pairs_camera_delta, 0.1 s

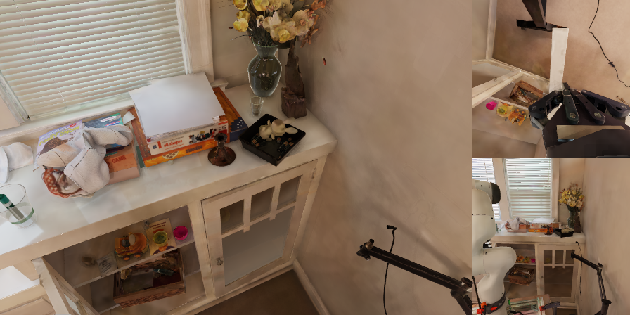R -360 519 706, 1 69 73, -69 53 -49, 0. Camera 749, 0 -69 -72

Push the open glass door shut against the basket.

position x=+34 y=-26 z=+21 rotation rx=+0.0 ry=-1.4 rz=+0.3
